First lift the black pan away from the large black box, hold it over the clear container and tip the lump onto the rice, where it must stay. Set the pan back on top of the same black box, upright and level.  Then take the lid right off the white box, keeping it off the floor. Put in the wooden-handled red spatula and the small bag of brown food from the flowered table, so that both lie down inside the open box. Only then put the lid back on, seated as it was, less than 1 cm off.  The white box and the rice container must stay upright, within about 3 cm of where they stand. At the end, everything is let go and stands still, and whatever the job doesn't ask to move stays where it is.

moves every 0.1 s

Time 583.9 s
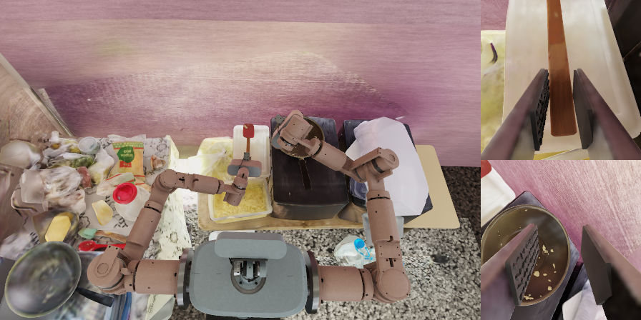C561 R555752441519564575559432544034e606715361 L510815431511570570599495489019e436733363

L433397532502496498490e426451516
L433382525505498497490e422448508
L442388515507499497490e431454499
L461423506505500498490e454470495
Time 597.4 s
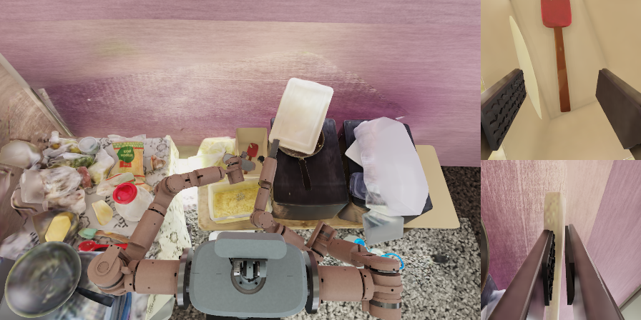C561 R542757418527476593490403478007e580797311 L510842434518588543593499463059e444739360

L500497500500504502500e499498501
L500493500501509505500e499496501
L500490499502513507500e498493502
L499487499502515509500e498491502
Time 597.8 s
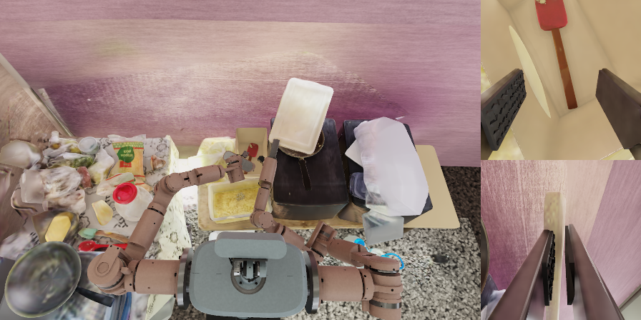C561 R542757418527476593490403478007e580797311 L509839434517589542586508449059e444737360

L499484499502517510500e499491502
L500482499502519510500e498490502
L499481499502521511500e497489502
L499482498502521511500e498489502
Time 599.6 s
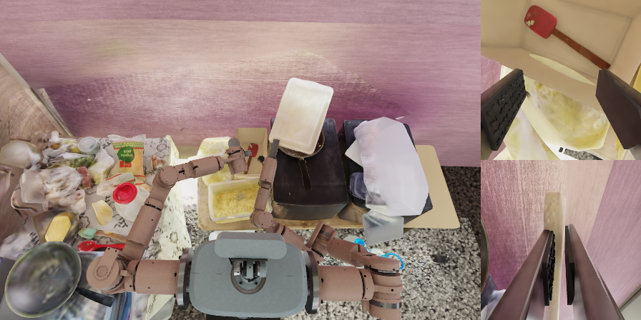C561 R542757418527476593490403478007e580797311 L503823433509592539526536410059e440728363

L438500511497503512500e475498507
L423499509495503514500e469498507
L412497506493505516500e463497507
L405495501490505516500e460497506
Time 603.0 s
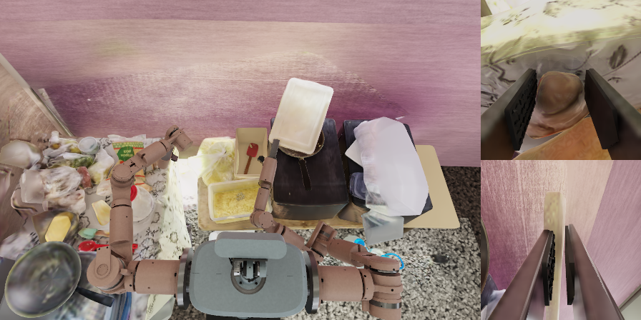C561 R542757418527476593490403478007e580797311 L405826426466594503486498401038e399731366

L503486500
L503485500
L503485500
L502485501
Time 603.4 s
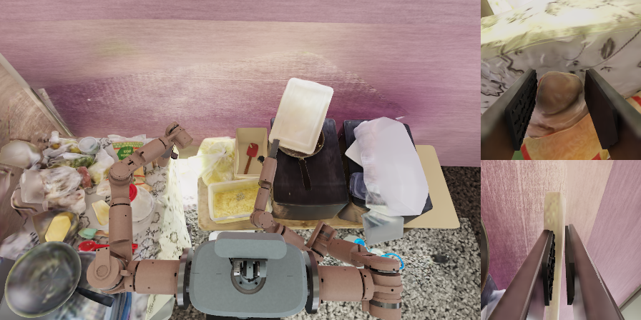C561 R542757418527476593490403478007e580797311 L406820426466594503486498401038e398728366

L502485501
L502491500
L501497500
hold
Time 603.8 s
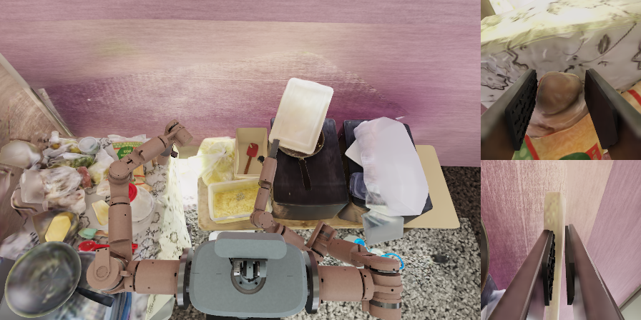C561 R542757418527476593490403478007e580797311 L407817426466594503486498401038e398726366

hold
L505500502501499500490e503500501
L518502507504497497490e507500501
L537503514507494493490e511500502
L554503520510491489490e517500503
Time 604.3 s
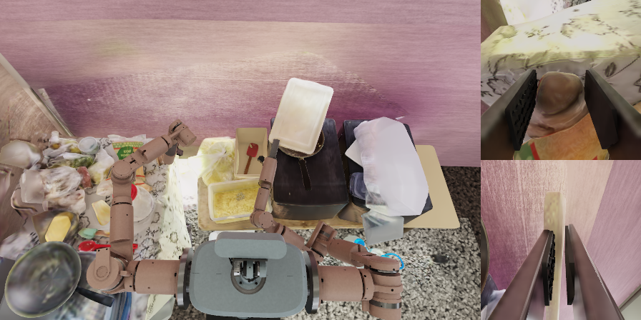C561 R542757418527476593490403478007e580797311 L417818430472596508494506400038e402726367

L571502523512489485490e520499503
L583500523512488482490e523499503
L592496522512486480490e526499502
L597492519511485478490e527499501
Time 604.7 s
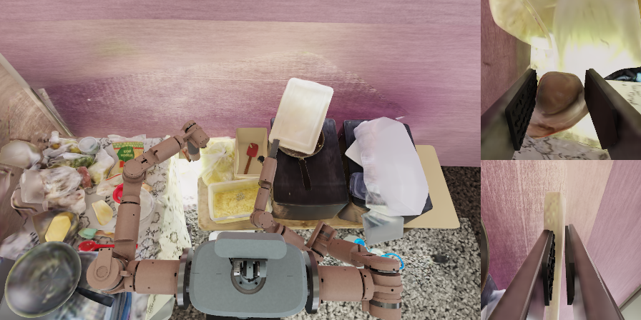C561 R542757418527476593490403478007e580797311 L452817438496598521520521404038e412726367

L598488514508485476490e527499500
L596484510506486476490e527499500
L590482506504487478490e526499499
L580482501502488480490e524500498
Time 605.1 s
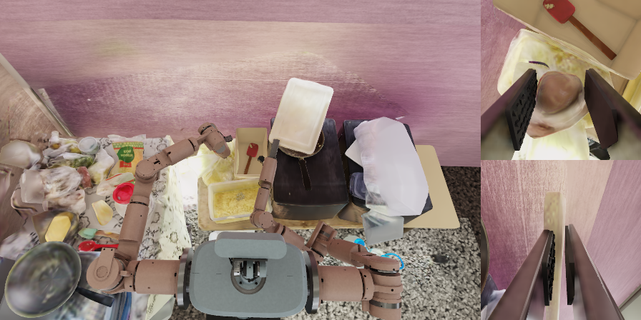C561 R542757418527476593490403478007e580797311 L490811441523593530547516413038e422726367

L566483499501490482490e519500498
L549486498500494487490e513499498
L528491498500497493490e509499499
L512496499500498497490e504500500
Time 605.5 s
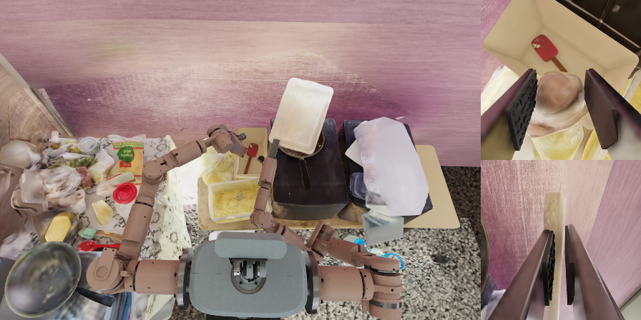C561 R542757418527476593490403478007e580797311 L507807440535588532557507418038e427726366

L504499500
hold
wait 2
L502502500e501501500
L507510499500497499490e506502499
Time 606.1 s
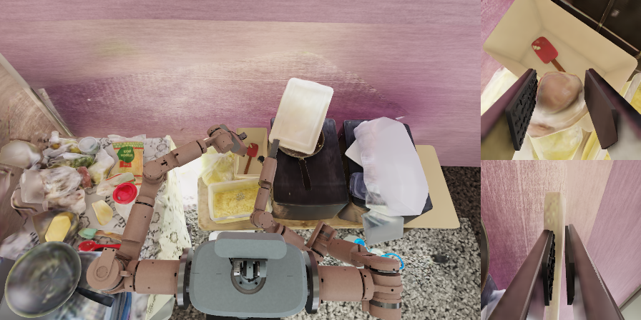C561 R542757418527476593490403478007e580797311 L508806441535588533559507419037e429726366

L513520498500493498490e512503498
L517529497500490497490e518505497
L521536495500489496490e523507495
L522540493500489495490e526508494
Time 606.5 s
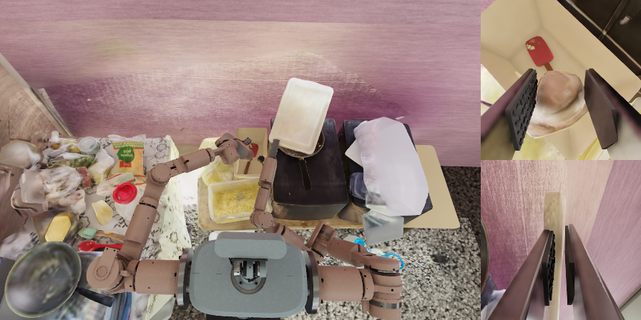C561 R542757418527476593490403478007e580797311 L516818440535586538571503430037e436728364

L522541491499489494490e528509492
L519539491499489494490e528510491
L517536490499489494490e526510491
L514532491500491494490e522509491
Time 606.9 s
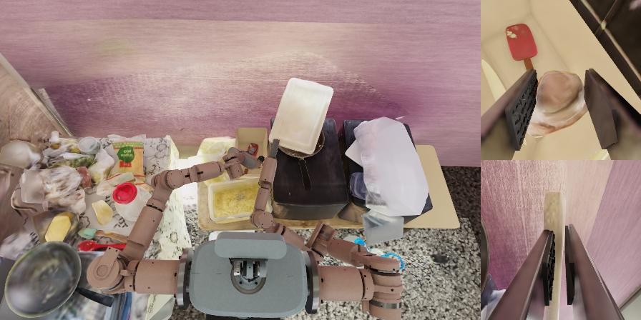C561 R542757418527476593490403478007e580797311 L523834436536583543583493444038e446731360

L511526492500494494490e518508492
L507519493500496496490e514506494
L504511496500497498490e509504496
L502505498e504503498
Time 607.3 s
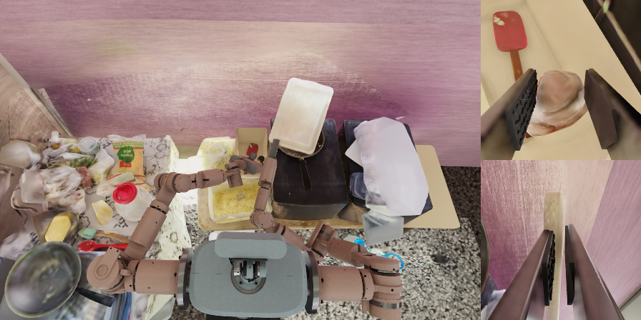C561 R542757418527476593490403478007e580797311 L526841433538581545585488449038e451734358

hold
hold
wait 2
L500506501
L500512502
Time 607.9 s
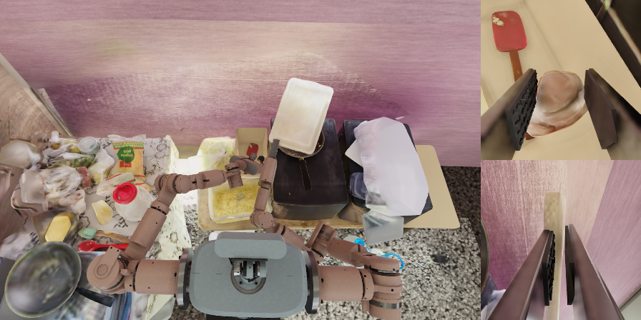C561 R542757418527476593490403478007e580797311 L526842434538581545585489448037e451736358

L500515501
L500516501
L501516501
L501516500499498499490
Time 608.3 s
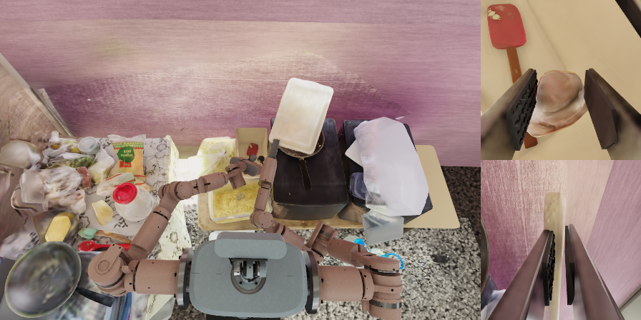C561 R542757418527476593490403478007e580797311 L526848435538581545585489449037e451745355

L501516500
L500513501
L501508498499498499514
L501503497500499499512
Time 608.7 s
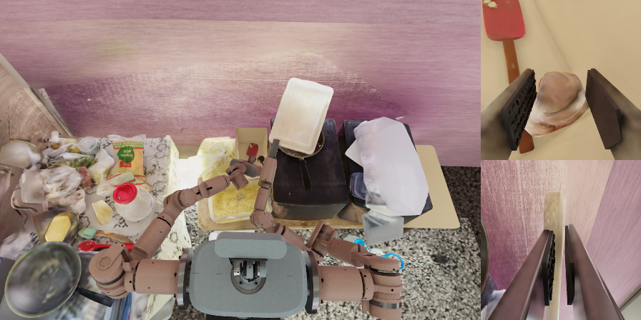C561 R542757418527476593490403478007e580797311 L526852435538581545586487451046e453753351

L500501499500501500508
L498500502e499505498
hold
hold
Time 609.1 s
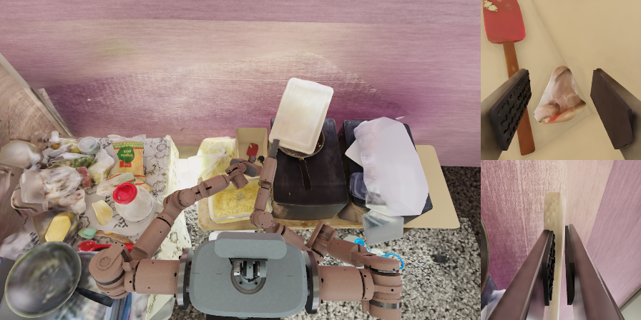C561 R542757418527476593490403478007e580797311 L526852435538581545586488450050e453752352

hold
L500494500
L500488499
L499483501
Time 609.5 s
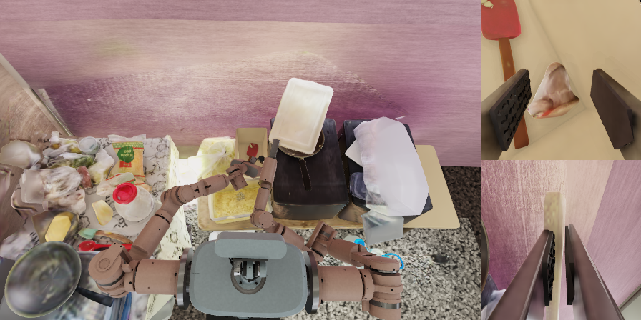C561 R542757418527476593490403478007e580797311 L527850433538581544586486451050e452748354

L497483503
L498483502
L499483501
L500483501e490487507
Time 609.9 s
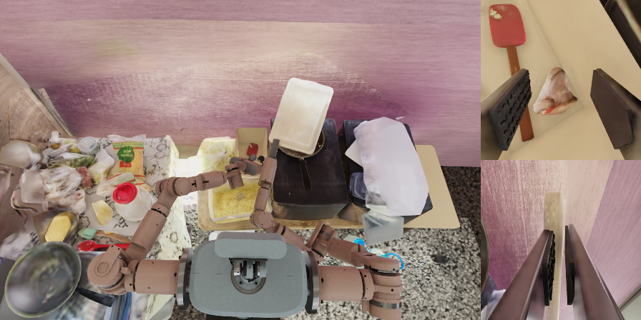C561 R542757418527476593490403478007e580797311 L526844434538581545586487450050e450739358

L500484501e489491506
L500491501
L500497502
L500499501
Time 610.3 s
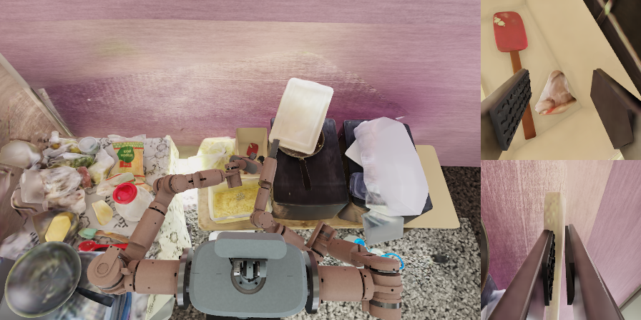C561 R542757418527476593490403478007e580797311 L526841434538581545586488450050e447737359

hold
hold
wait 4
L488493508500498501500e495492503
L455473528499492503500e478475511
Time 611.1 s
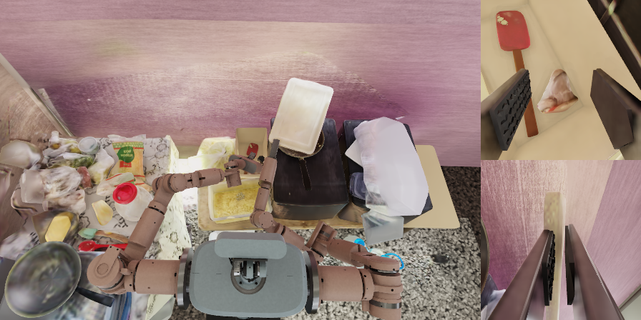C561 R542757418527476593490403478007e580797311 L522839436536582545587488452050e444733360

L418443547498487505500e455454518
L397413550496484503500e435435517
L397391535493485499500e424423508
L412380512493490495500e421422494
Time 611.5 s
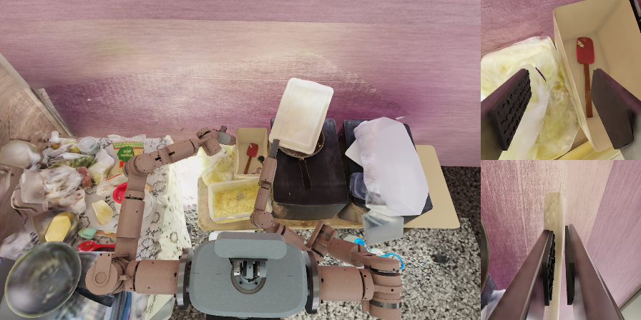C561 R542757418527476593490403478007e580797311 L483804452524586544595489469050e420710366

L435382492494495492500e425430483
L456401482496500492500e440446478
L476436485498501494500e463468483
L490472494499500497500e485487492
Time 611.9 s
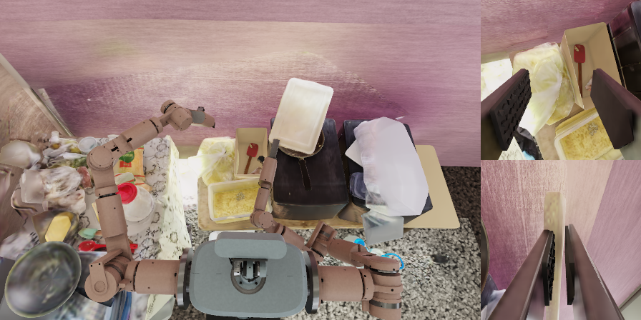C561 R542757418527476593490403478007e580797311 L468770447531586540593479471050e399690360

L498494498
hold
hold
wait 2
R490506500499498501495e498499501
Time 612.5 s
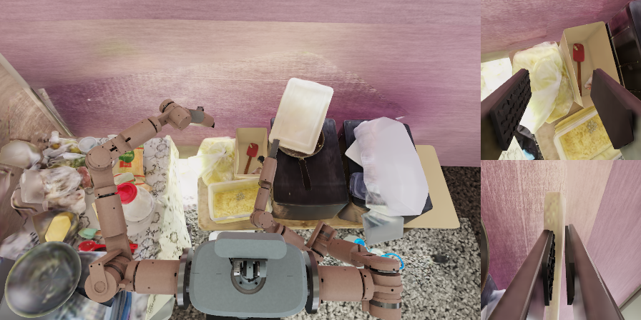C561 R542757418527476593490403478007e580797311 L467769447532586539593479471050e398689360

R463522501496491502495e497495507
R434542501493483503495e496491513
R418559497491479504495e494487519
R419573493488480502495e493484522
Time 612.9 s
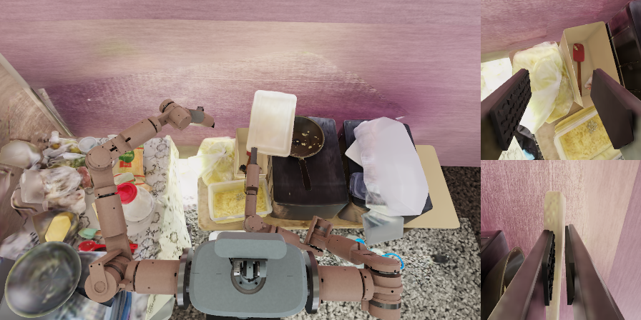C561 R515779418504489599501401489007e578793316 L467769447532586539593479471050e398689360

R435579493487483500495e492481524
R458577496488488499495e493481523
R481566502490493498495e494482521
R495547506494497498495e495485517
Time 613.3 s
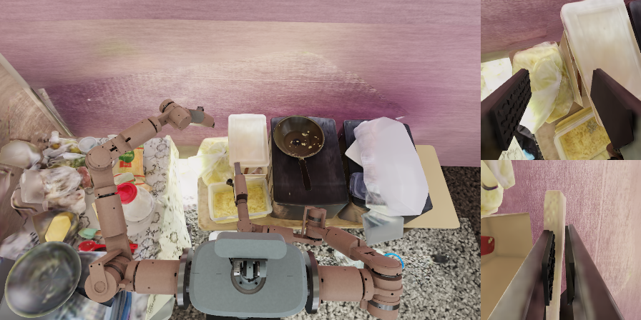C561 R500809417489506599502400506007e576786325 L467769447532586539593479471050e398689360

R501526506497499498495e497490510
R501509503e499496504
hold
hold
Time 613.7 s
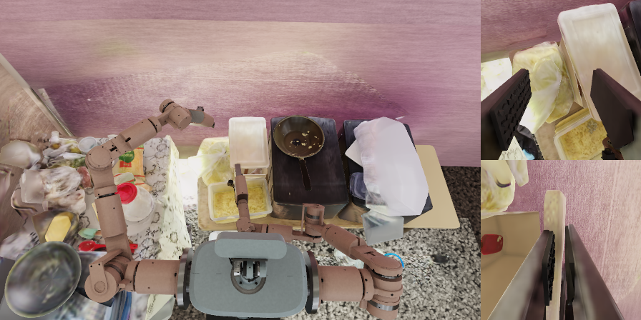C561 R500814418489508599501400508007e575784327 L467769447532586539593479471050e398689360

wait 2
R502505501498501500495
R503511501496502500495
R504514501495503500495
R504515501495503500495
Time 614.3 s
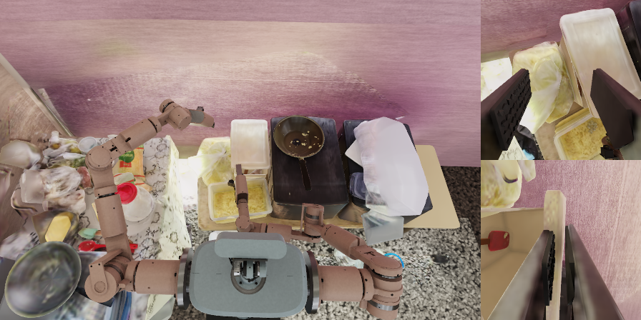C561 R502817419491513599501401513007e574784326 L467769447532586539593479471050e398689360

R504514501495502499495e497506491
R504514500495502499495e498507490
R503513500496502501495
R502514499493501500495
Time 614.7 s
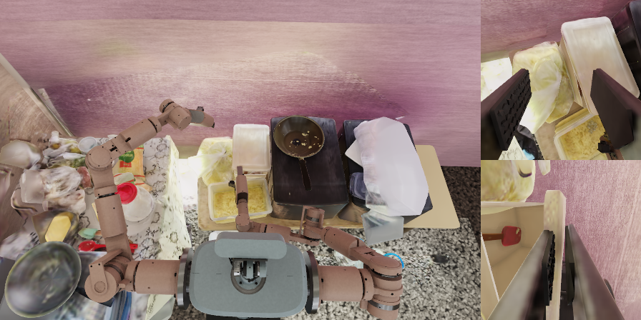C561 R503823419494519598500402519007e574786324 L467769447532586539593479471050e398689360

R501515498489500499495
R501512498489501500495
R501513498489501500514
R501516498487500500505
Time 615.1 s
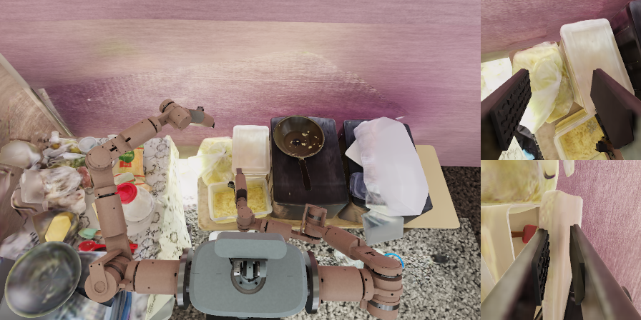C561 R502829417494536593499407536015e574785326 L467769447532586539593479471050e398689360

R501515499487500500500
R500513501487500500504e499497503
R500515501485500499500e497495505
R501512501488501500500
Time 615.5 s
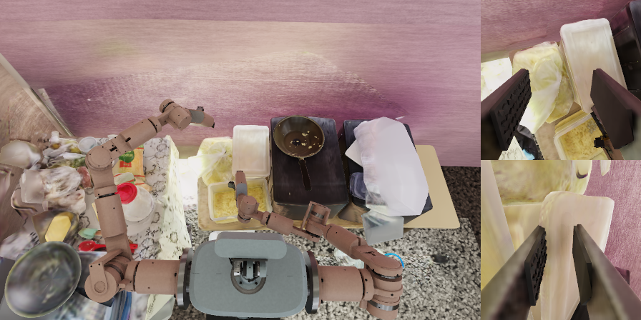C561 R502835417494553584498415553020e574783328 L467769447532586539593479471050e398689360

R500510502488501500509
R500513501485500499509
R500508502489500500500
R500499497495501501506
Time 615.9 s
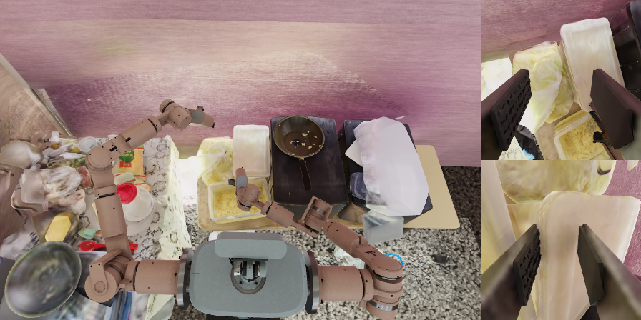C561 R503838418495566575498425566030e573780331 L467769447532586539593479471050e398689360

R501492492499500500506
R501490489
R502491489
R501492489
